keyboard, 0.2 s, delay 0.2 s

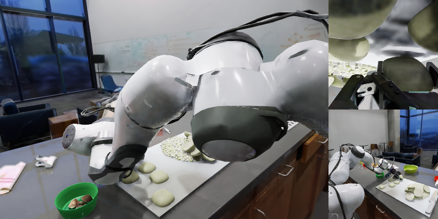R -135 399 757, 43 57 70, -86 3 50, 67. Camera 429, -1 26 97, 100 4 0

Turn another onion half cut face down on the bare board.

> z14
